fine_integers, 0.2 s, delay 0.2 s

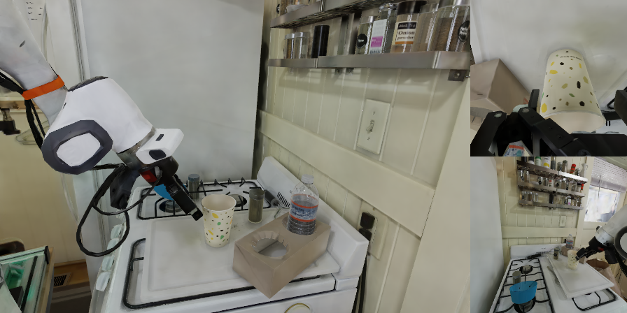R 437 -16 174, 55 -2 -84, 4 100 0, 78. Camera 254 -556 501, 44 84 -32, 89 -46 5
43677,-1615,17424,553,25593,-156,7777

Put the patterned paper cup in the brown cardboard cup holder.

47019,-1613,13457,679,24975,-177,7786
